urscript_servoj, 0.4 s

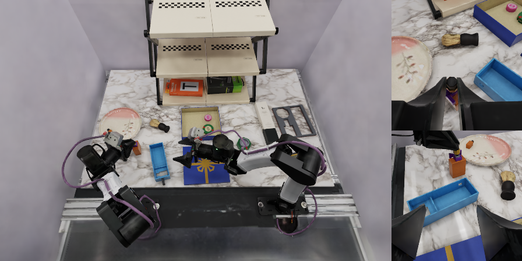R joints 59 99 38 57 -16 -2, 198 120 132, 25 97 -8, 97 -25 0, 69. L joints 41 53 10 21 70 21, 252 326 109, 86 -49 -15, -49 -87 -1, 13. Camera -179 54 929, 51 -1 -86, -1 -100 0
servoj([1.0356, 1.7360, 0.6610, 0.9961, -0.2802, -0.0315]) # right
rq_move(43) # right
servoj([0.7241, 0.9236, 0.1664, 0.3695, 1.2182, 0.3733]) # left
rq_move(214) # left

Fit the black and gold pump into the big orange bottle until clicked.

rq_move(41) # right
servoj([0.7205, 0.9286, 0.1658, 0.3257, 1.1870, 0.3780]) # left
rq_move(255) # left
